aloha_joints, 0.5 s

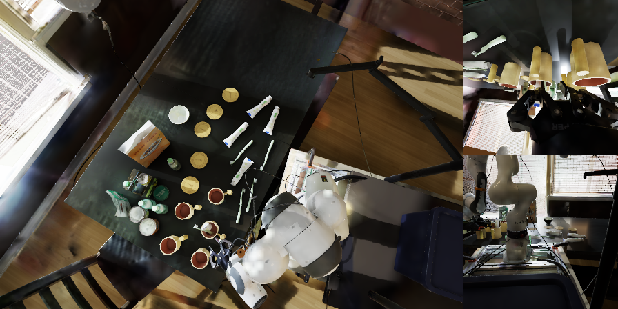R joints 30 22 28 -142 -86 122 150, 356 295 124, 68 -32 -66, 34 93 -9, 45. Camera 321 139 1337, 8 -23 -97, -95 -32 0
[0.525, 0.391, 0.482, -2.472, -1.505, 2.129, 2.620, 0.51]

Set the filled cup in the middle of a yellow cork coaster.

[0.302, 0.205, 0.405, -2.645, -1.785, 2.606, 2.571, 1.00]
